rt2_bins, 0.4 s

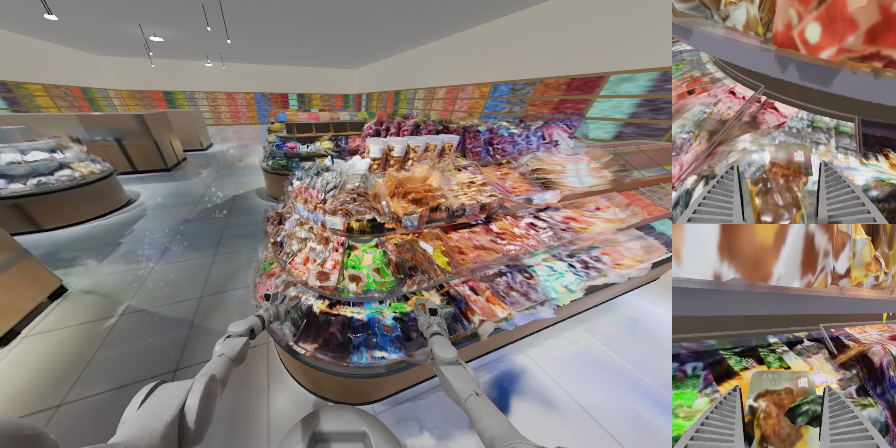R 588 -407 740, 84 -28 -46, -18 -95 24, 78. L 635 236 731, 79 -30 -53, -28 -95 12, 76. Base. Camera 53 25 1551, 84 -1 -54, 0 -100 1

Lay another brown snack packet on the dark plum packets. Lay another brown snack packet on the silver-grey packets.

0 128 134 139 127 127 130 85 129 133 141 130 127 129 86 128 128 128
